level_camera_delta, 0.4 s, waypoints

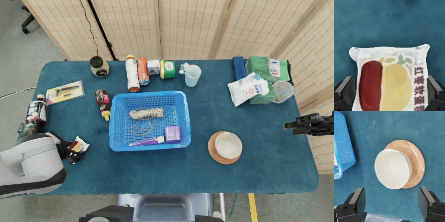R 413 563 166, -57 82 9, 81 57 -14, 55. L -432 812 149, 22 91 34, 84 0 -55, 72. Camera 834, -1 92 38, 100 1 0

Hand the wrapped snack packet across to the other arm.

R500500500500500500499 L500406501500500500500
